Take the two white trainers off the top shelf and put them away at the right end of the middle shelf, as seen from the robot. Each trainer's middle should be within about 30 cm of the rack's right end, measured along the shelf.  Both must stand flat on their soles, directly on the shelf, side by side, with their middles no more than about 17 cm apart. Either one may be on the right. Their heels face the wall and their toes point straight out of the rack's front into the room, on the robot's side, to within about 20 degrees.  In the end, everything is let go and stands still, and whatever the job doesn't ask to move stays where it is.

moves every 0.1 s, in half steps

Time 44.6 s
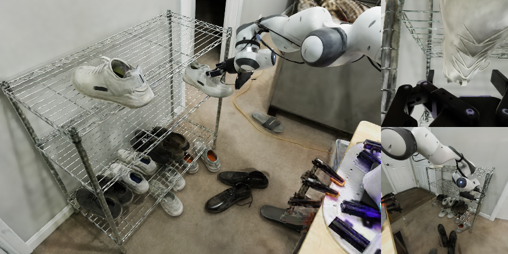C544 R529673539431549553441502420088e605581418

R585502401487498491500
R590528388487498491500
R591520400490498495500
R596506416494500497500
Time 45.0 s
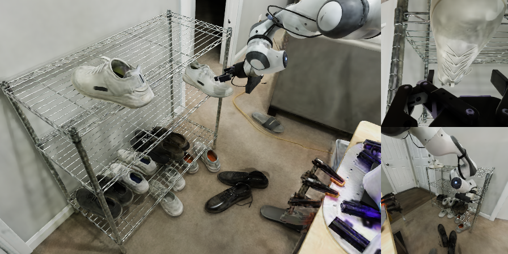C544 R540674526432553550442501419088e612561421

R599496427
R598494433e527408488
R596500432e517420486
R594508434
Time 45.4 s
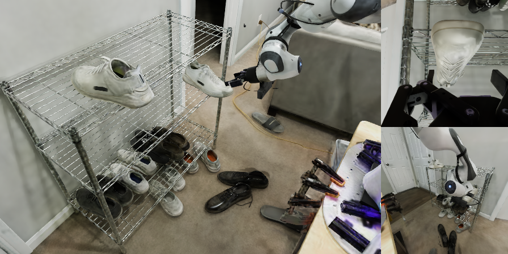C544 R552675517431553549442500418088e618551421

R590512442
R570508460
R563508472e483470484
R554510479e473478484
